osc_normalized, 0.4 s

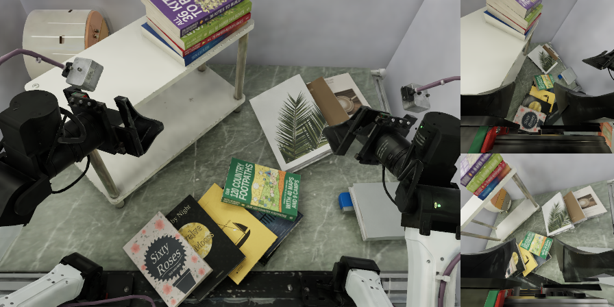R 237 -252 349, 88 33 -33, 17 -89 -42, 86. L 220 149 406, 80 -56 -24, -46 -81 36, 86. Camera -180 6 957, 52 -4 -86, -1 -100 4

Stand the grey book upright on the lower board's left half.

[0.004, 0.001, -0.003, 0.005, -0.014, 0.005, -1.00, 0.131, -0.257, -0.082, -0.069, 0.133, -0.080, -1.00]
